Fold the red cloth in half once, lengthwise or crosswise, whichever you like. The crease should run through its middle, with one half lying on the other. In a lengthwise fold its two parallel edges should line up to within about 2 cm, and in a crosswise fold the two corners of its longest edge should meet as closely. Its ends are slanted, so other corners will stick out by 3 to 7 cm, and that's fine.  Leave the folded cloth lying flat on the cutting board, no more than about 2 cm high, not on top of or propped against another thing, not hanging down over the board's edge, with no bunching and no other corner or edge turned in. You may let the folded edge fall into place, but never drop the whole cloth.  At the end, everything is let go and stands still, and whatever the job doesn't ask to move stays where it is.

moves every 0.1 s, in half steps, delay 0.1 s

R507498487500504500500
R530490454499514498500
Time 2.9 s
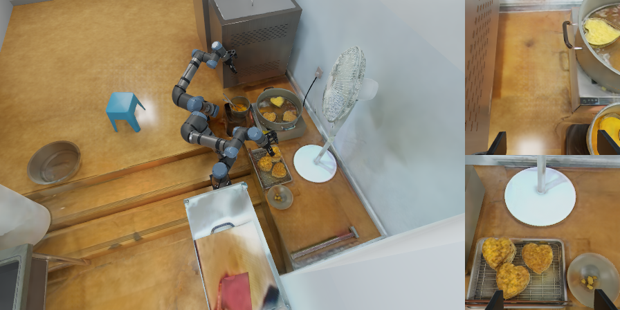C560 R575858461548586515531499405088 L511856663548586516528502404088

R560480395499528496500
R592468321498546493500
R615460237496564491500
R594466272496556493500
R591464205494568490500
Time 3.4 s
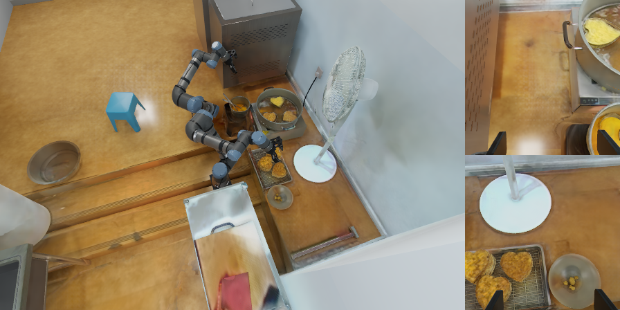C560 R585855443552585506515498401088 L511856663548586516528502404088

R561474272496552493500
R553472192494568490500
R534480257496552493500
R515478162495572488500
R504484234496556491500
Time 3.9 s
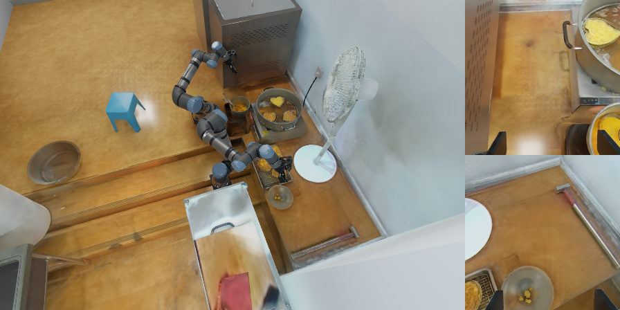C560 R595851403554583487483496402088 L511856663548586516528502404088

R470486139493574488500
R465490216494558490500
R467494286496544493500
R424498210494560490500
R435500273496546493500
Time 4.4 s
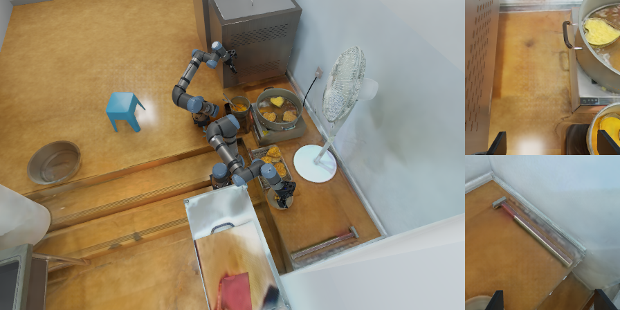C560 R593849359551580468453495412088 L511856663548586516528502404088

R369506164490570489500
R387506232492556492500
R409504297494542492500
R347512237492558490500
R374510295494544492500
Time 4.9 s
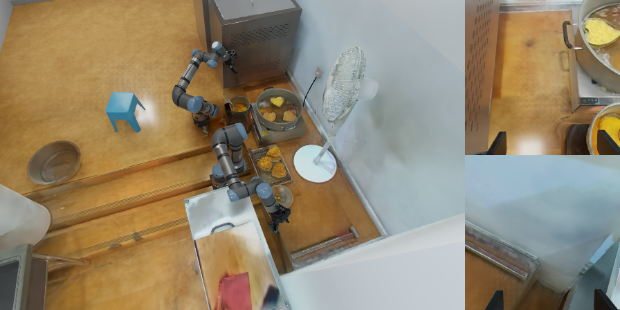C560 R579850319543576451429495429088 L511856663548586516528502404088

R289522215490566489500
R325520277492552492500
R363516333493540494500
R304524299492550492500
R343520347493538494500
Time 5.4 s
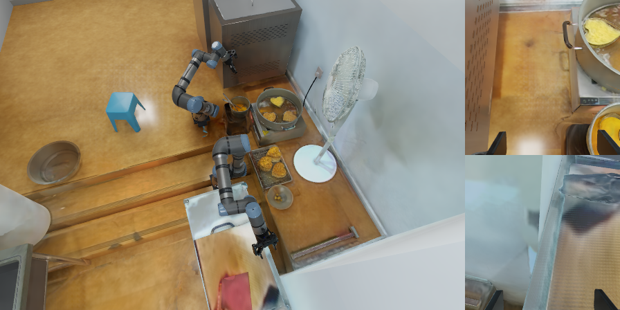C560 R555852285531572438413496451088 L511856663548586516528502404088

R264532299490554491500
R311526346491542494500
R258534327490552491500
R315526373491540494500
R284532370489544493500
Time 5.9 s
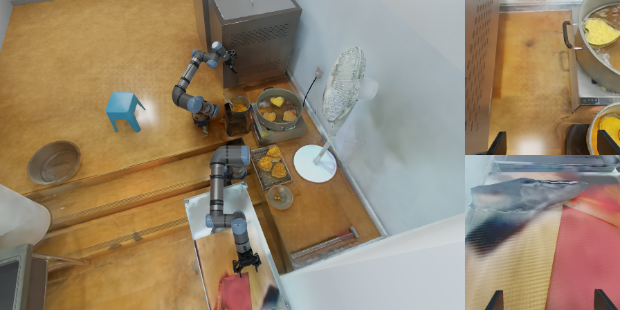C560 R525857259518569429404498473088 L511856663548586516528502404088

R287532385491540494500
R315528406491534496500
R366520435495524497500
R417512461496516499500
R456506479498508500500
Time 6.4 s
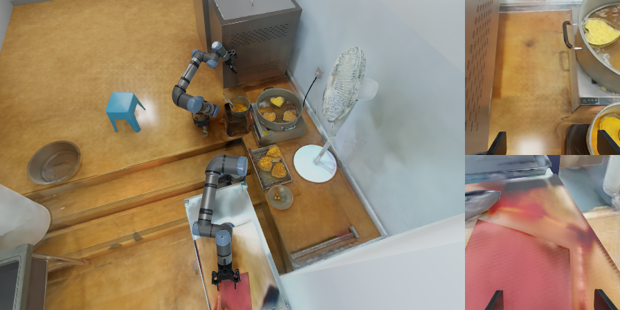C560 R497861243506565424400500492088 L511856663548586516528502404088

R478504489
R489502493
R495500497
hold
hold
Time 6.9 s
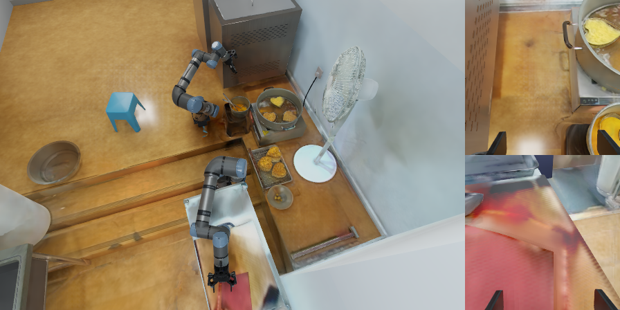C560 R493862242504565424400500495088 L511856663548586516528502404088

hold
hold
hold
R500506498500502500460
R499510496500502500460
R498514493500502500460
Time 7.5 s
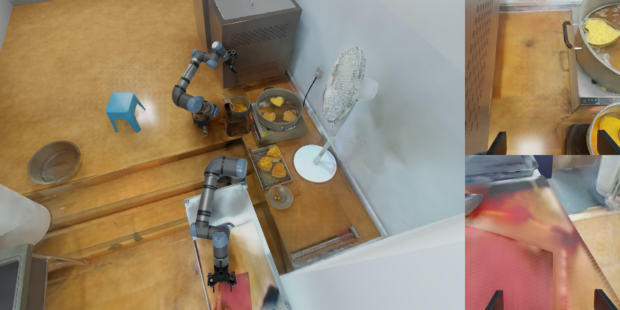C560 R493862241504564424400500495088 L511856663548586516528502404088

R498516493
R497516495500502500463
R497518495500502500478
R499518498500502500492
R499516498500502500492
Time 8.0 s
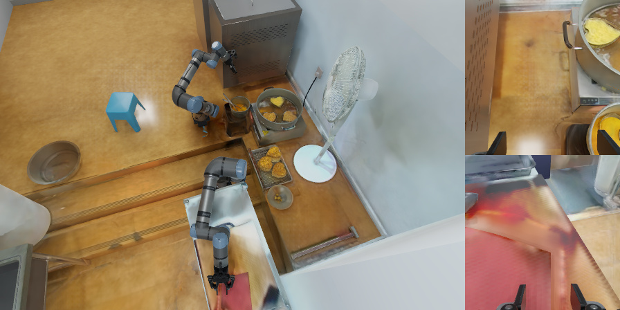C560 R492863240503564423400500496045 L511856663548586516528502404088

R500516498
R500514498
R500512498
R500512500
R500512500
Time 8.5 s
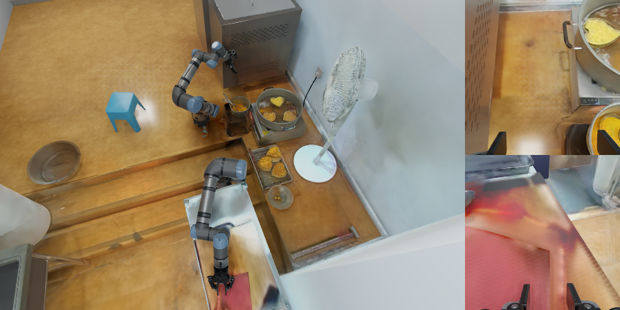C560 R492865240502564423400500497040 L511856663548586516528502404088

R500512500
R500512500
R500512500
R500512500
R500512500
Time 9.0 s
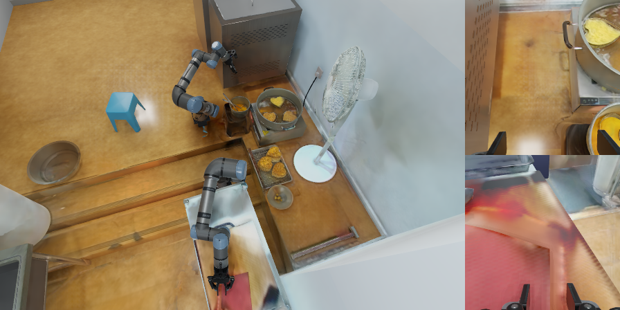C560 R492866240502564423400500497040 L511856663548586516528502404088

R500512500
R500512500
R500512500
R500510500
R500508500
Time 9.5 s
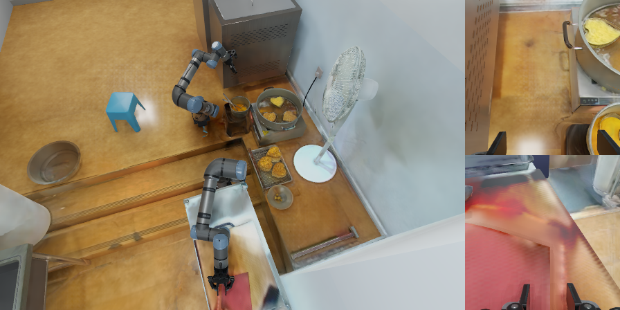C560 R492867240502564423400500497040 L511856663548586516528502404088

R500506500
R500506500
R500504502
hold
hold
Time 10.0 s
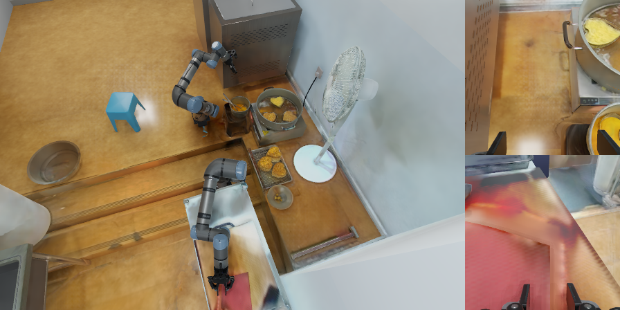C560 R492868240502564423400500497040 L511856663548586516528502404088

R502502500500502498460
R502500500500502500460
R502500500500502500460
hold
R500500500500500500472
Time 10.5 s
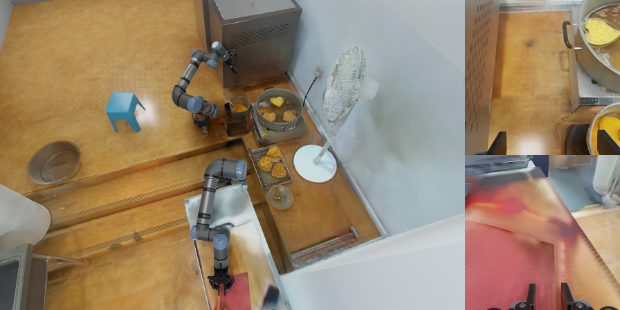C560 R492868240502564423400500498022 L511856663548586516528502404088

R502502500502500500486
R502502500500500500491
R500500500500500500491
R500500500500500500491
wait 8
R500488500
R500476500
R502464499
